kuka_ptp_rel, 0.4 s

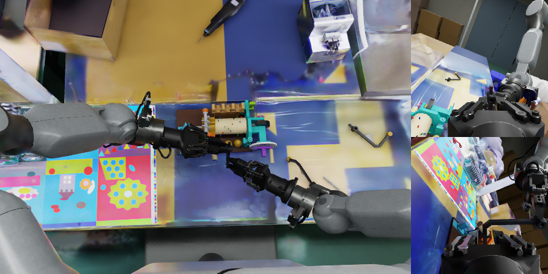R joints -5 30 -101 102 -22 1 46, 330 -51 141, 50 84 -22, 40 0 92, 29. L joints 151 55 -66 -90 -96 -27 45, 350 -39 236, -16 -96 -22, -91 6 41, 16. Camera 136 23 1135, 26 -1 -96, -3 -100 0

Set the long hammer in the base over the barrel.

R: PTP_REL {A1 -0.17, A2 0.93, A3 0.37, A4 -0.27, A5 0.52, A6 -0.44, A7 -0.23}
R: GRIP(26.3)
L: GRIP(0.0)
